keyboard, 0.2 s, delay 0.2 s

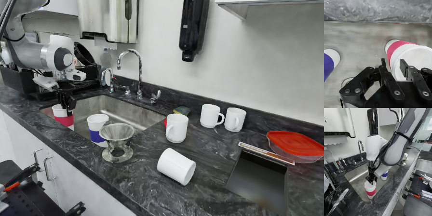R -430 357 775, -6 100 4, -82 -7 57, 32. Camera 498, 3 36 93, 100 -8 0

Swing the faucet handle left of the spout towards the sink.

> d4 r23 w3 i1 e1 l1 x1
